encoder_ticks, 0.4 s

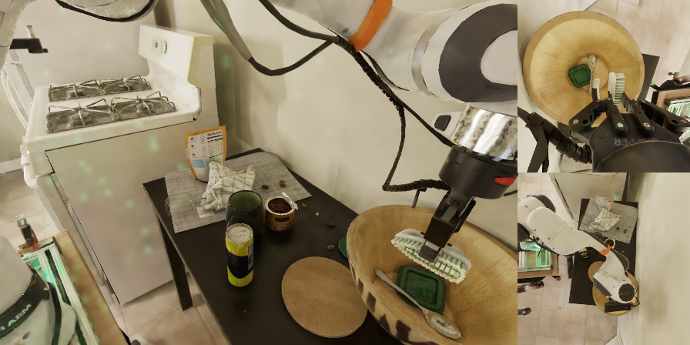R joints -18 35 -25 -83 8 108 -131, 523 -425 209, -16 0 -99, -99 4 16, 25. Camera 131 -425 522, 60 60 -54, 72 -70 2
1839,2443,1767,1103,2144,3279,558,25

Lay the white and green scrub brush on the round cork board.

1915,2249,1760,848,2087,3364,580,0
